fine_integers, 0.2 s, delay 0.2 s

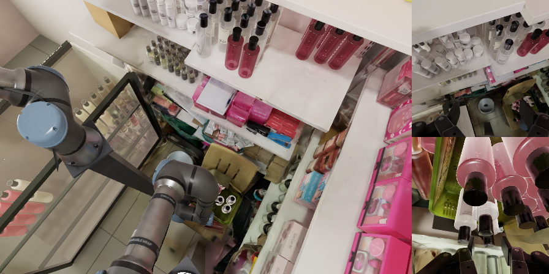R 324 -128 -731, 49 -49 -72, 71 71 0, 44. L 371 365 302, 46 0 -89, 1 -100 1, 88. Camera 189 -182 645, 23 28 -93, 77 -64 0
32354,-12832,-73059,9169,22260,-3746,4389,37053,36508,30226,30505,241,7376,8758

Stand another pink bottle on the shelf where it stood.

23819,-7549,-73019,6449,23014,-2616,4378,37054,36508,30225,30505,241,7376,8760
